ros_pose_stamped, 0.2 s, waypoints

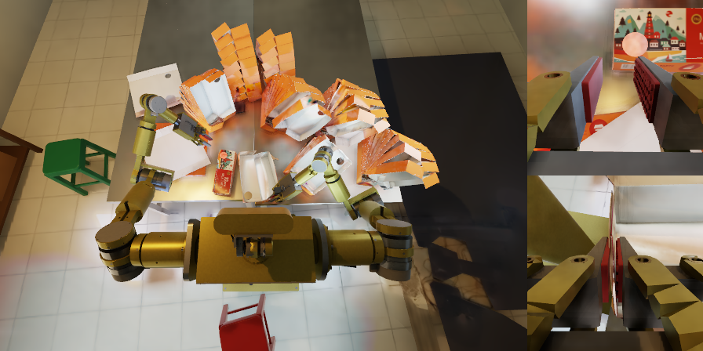R 238 -59 111, -19 51 -84, 97 22 -8, 4. L 538 262 148, -7 -50 -86, -99 13 0, 26. Camera -14 -15 1218, 32 -1 -95, -1 -100 0
right_pose: {position: {x: 0.2380, y: -0.0592, z: 0.1114}, orientation: {x: -0.606, y: -0.743, z: -0.144, w: 0.244}}
right_gripper: {position: 0.0038}
left_pose: {position: {x: 0.5381, y: 0.2618, z: 0.1484}, orientation: {x: 0.635, y: -0.726, z: 0.172, w: 0.200}}
left_gripper: {position: 0.0265}

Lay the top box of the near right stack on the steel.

right_pose: {position: {x: 0.2357, y: -0.0625, z: 0.1009}, orientation: {x: -0.649, y: -0.700, z: -0.133, w: 0.265}}
right_gripper: {position: 0.0000}
left_gripper: {position: 0.0276}
